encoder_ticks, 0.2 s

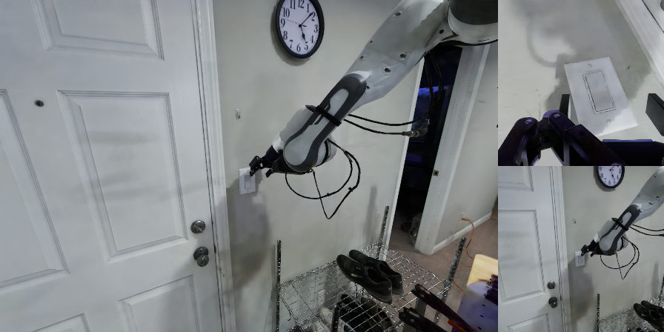R joints 6 22 3 -124 1 189 20, 721 102 232, 68 9 -73, 13 96 24, 76. Camera 144 555 470, 79 -55 -26, -58 -81 -3
2112,2294,2078,641,2061,4202,2277,76

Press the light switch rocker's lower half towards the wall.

2128,2378,2066,703,2065,4225,2277,35
